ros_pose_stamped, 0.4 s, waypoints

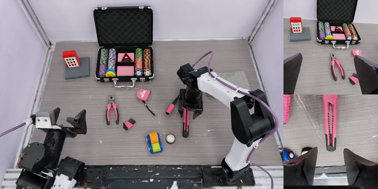R 252 -162 68, 0 0 -100, -14 -99 0, 46. L 168 279 295, 99 -11 3, -12 -98 15, 92. Camera -156 19 971, 49 2 -87, 0 -100 -2
right_pose: {position: {x: 0.2516, y: -0.1623, z: 0.0678}, orientation: {x: -0.998, y: 0.069, z: 0.002, w: 0.001}}
right_gripper: {position: 0.0459}
left_pose: {position: {x: 0.1680, y: 0.2790, z: 0.2949}, orientation: {x: 0.696, y: 0.015, z: 0.712, w: 0.096}}
left_gripper: {position: 0.0922}

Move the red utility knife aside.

right_pose: {position: {x: 0.2569, y: -0.1623, z: 0.0182}, orientation: {x: -0.998, y: 0.063, z: 0.012, w: -0.003}}
right_gripper: {position: 0.0456}
left_pose: {position: {x: 0.1680, y: 0.2790, z: 0.2950}, orientation: {x: 0.696, y: 0.015, z: 0.712, w: 0.096}}
